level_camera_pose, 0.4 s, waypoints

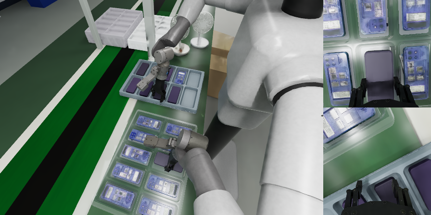R -23 659 544, -14 98 -16, -70 2 72, 59. L 32 664 189, -23 97 8, 32 0 95, 54. Camera 714, 0 81 58, 100 0 0
R494665386486598484430502572059 L508666297477597508532500595054

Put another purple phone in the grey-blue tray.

R502663405486598484429502570059 L515662328483597518572500569013
